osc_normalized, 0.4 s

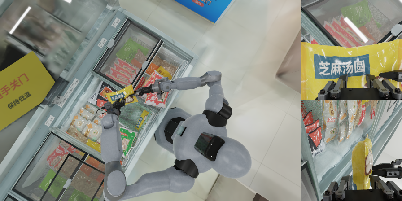R 526 -40 482, 69 67 -27, -19 53 83, 40. L 561 20 498, 22 -53 -82, -68 -69 26, 37. Camera 320 21 1627, 4 -9 -99, -85 -52 2

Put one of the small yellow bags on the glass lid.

[0.000, 0.001, -0.002, 0.000, 0.000, 0.000, 1.00, 0.006, 0.000, 0.006, -0.008, 0.011, -0.008, -0.43]
